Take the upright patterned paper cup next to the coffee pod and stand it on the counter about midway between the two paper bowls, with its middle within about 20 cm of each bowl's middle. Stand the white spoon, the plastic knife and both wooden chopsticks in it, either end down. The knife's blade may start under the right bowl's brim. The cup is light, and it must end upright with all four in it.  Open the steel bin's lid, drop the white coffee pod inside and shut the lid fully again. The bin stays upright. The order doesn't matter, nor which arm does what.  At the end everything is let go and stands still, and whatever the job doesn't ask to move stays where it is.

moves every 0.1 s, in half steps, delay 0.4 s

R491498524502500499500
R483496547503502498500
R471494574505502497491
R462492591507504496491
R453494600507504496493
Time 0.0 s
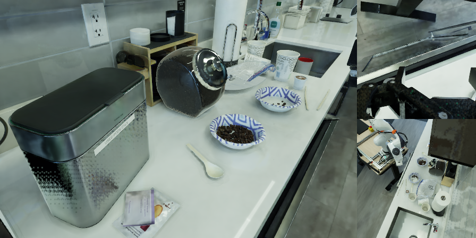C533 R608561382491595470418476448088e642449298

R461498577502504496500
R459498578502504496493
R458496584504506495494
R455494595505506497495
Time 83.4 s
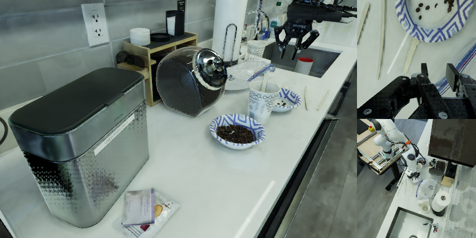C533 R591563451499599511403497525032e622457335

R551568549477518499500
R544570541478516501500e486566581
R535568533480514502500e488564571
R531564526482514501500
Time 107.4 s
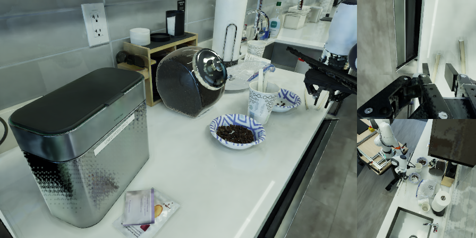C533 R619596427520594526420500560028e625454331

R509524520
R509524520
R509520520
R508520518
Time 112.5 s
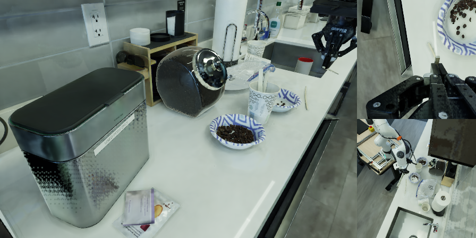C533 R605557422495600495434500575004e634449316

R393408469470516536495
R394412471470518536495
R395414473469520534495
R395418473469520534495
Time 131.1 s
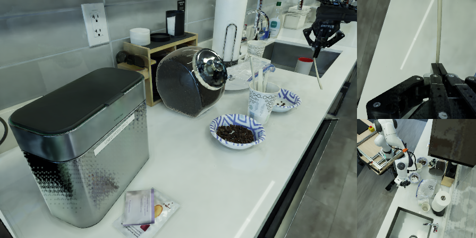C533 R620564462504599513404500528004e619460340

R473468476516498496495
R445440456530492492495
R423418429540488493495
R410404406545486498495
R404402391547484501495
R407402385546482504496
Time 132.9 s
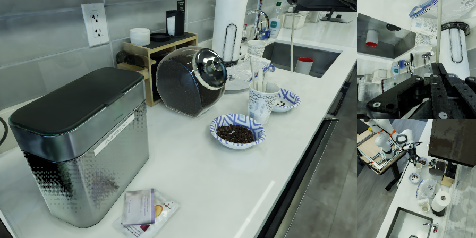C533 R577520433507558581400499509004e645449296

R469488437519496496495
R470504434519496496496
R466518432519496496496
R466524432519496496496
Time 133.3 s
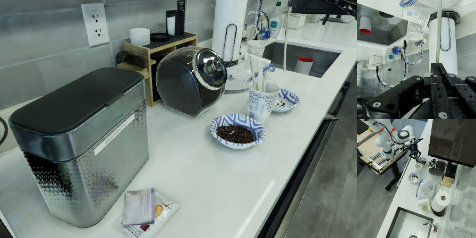C533 R569516425505549587400499507004e646450291

R479550447511496496496
R494572465507498496496
R505578481
R507590489
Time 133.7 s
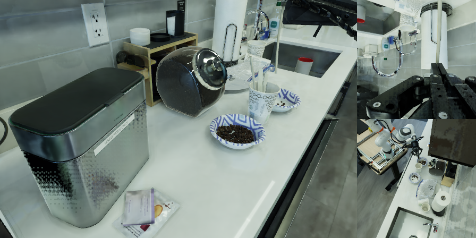C533 R562517417504540592400499505004e645450289

R504592491
R502586492
R502578492
R502566492
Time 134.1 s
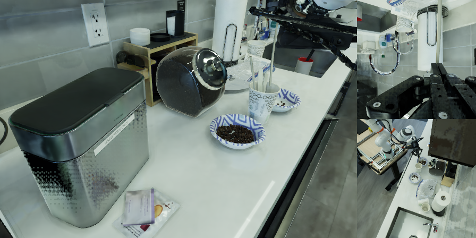C533 R561526414503537593400499504004e643449290

R504556491
R504546491
R506534490
R506528490
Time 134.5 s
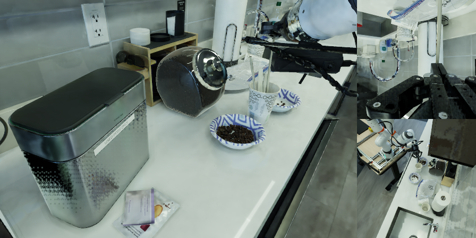C533 R561537414503537593400499504004e638448295

R506526490
R506526490
R507528489
R507528489
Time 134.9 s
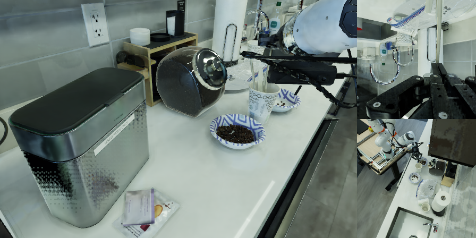C533 R561543414503537593400499504004e635448298

R507526489
R506518487
R506514487
R506508487501498497523
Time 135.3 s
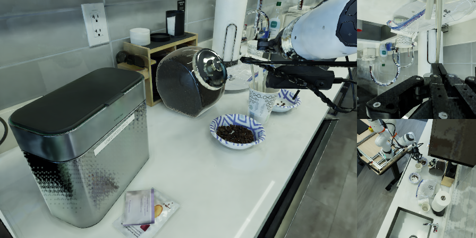C533 R561545415503537593400499504004e633448300

R507506489501498497523
R507506489500498496521
R507508489500500496512
R507506489
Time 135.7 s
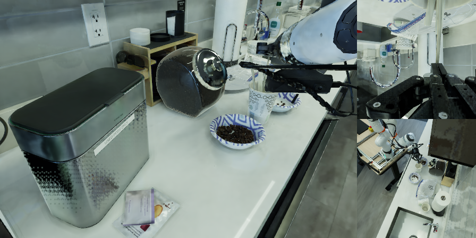C533 R561547414503537593400498504006e632448301

R507502492
R504500495
R503496498
R504496500
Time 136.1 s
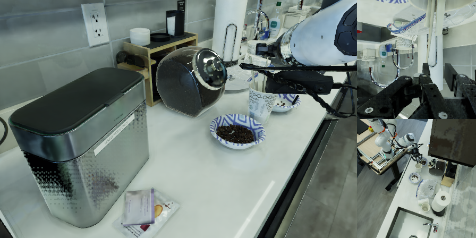C533 R561548414503537593400499504027e632448301

R504496500
R504496500
R503498498
hold
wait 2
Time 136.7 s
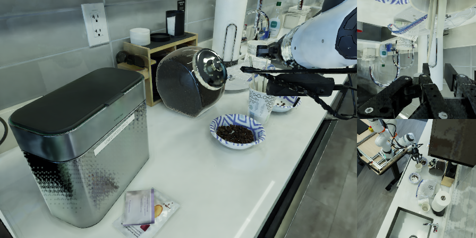C533 R561548413503537593400500504027e632448300

hold
hold
hold
R499484487
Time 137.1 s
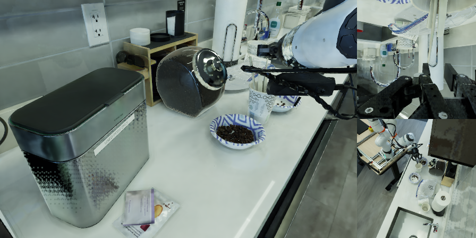C533 R562548413504537593400500504027e633448300

R499470473
R497444446
R497424426
R498412404
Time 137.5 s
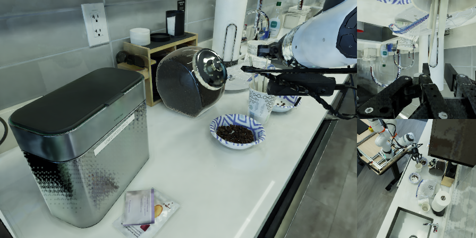C533 R562548413504537593400500504027e634448299

R500406392
R504432417
R507458448
R508484477
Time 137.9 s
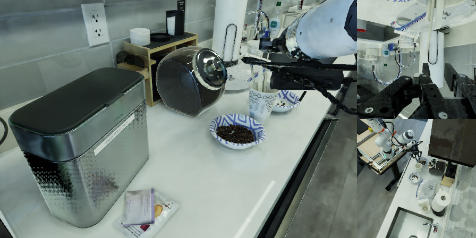C533 R560540405505539592400501505027e640449292

R505500493
R498504497
R495502499
R495502499
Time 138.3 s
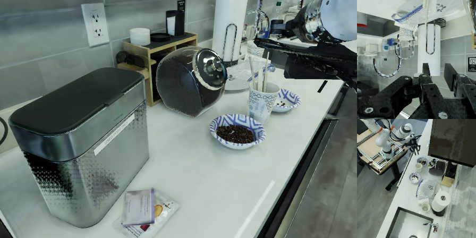C533 R561530395504537593400500504027e649452282

R493502499
R496502500
R497502502
R498502504
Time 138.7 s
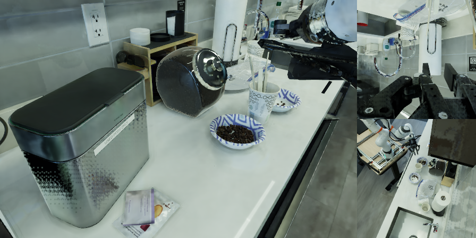C533 R561531394504537593400501504027e650452281

R498502504
R498500504
R497498502
R497496502
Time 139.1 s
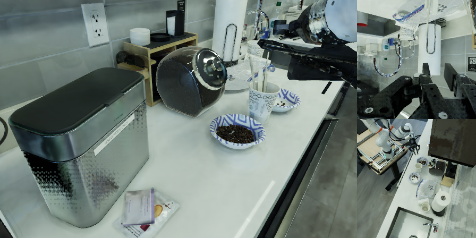C533 R561531394504537593400500504027e651452282

R497498502
hold
hold
hold
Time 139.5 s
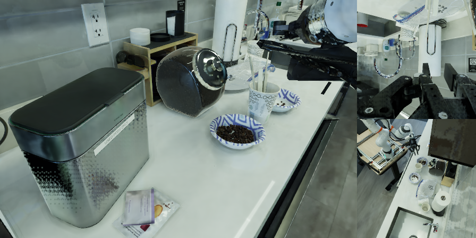C533 R561531394504537593400500504027e650452282

hold
hold
hold
hold
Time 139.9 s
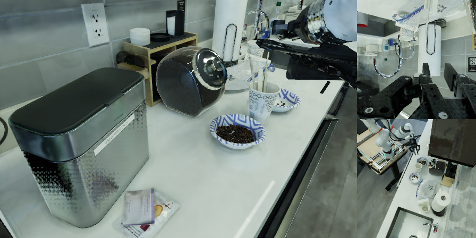C533 R561531395504537593400500504027e650452282

hold
hold
hold
hold
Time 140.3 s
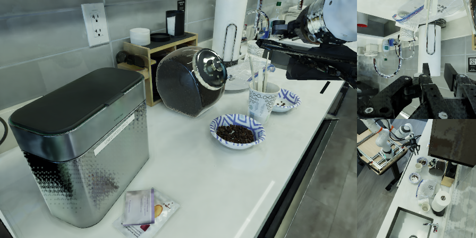C533 R561531395504537593400500504027e650452283

hold
hold
hold
hold
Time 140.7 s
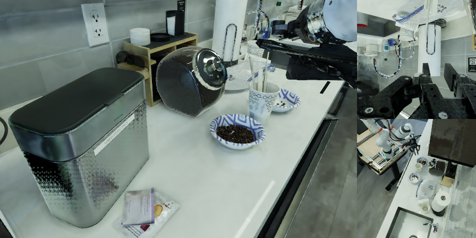C533 R561531395504537593400500504027e650452283

done
